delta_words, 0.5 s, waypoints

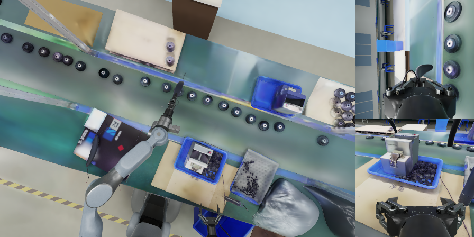R 208 985 -511, 2 58 81, 100 1 -4, 103. L -10 888 191, 29 44 85, -14 90 -42, 10. Camera 1082, 0 100 5, 100 0 0

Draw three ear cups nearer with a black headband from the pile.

L left 20 down 40 near 30 ccw 1 close 10
